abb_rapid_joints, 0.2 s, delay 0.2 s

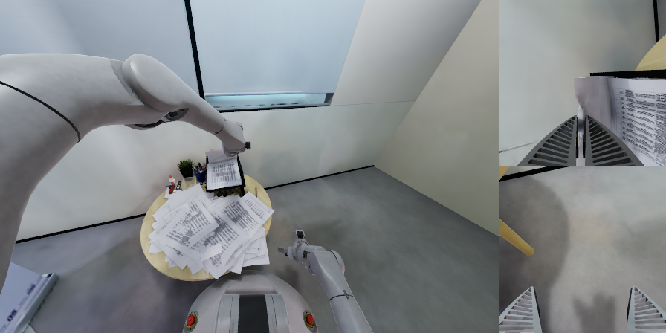R joints -67 1 1 -102 0 -55 0, 425 -227 -89, 49 0 -87, -2 -100 -1, 119. L joints -60 1 146 -71 -87 38 23, 825 132 342, 85 17 -50, -49 -10 -86, 8. Base. Camera 47 24 757, 82 -2 -58, -1 -100 2
T_ROB_R: MoveAbsJ [-67.4,1.1,0.5,-101.6,-0.1,-55.0,-0.3], vmax, fine, tool0;
T_ROB_R: g_MoveTo 118.5;
T_ROB_L: MoveAbsJ [-59.7,1.3,146.2,-71.4,-87.0,38.5,23.3], vmax, fine, tool0;
T_ROB_L: g_MoveTo 8.0;
Set_base [0.0,0.0,0.0];

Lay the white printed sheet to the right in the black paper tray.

T_ROB_L: MoveAbsJ [-59.3,1.9,145.4,-74.3,-89.0,39.0,26.9], vmax, fine, tool0;
T_ROB_L: g_MoveTo 4.9;
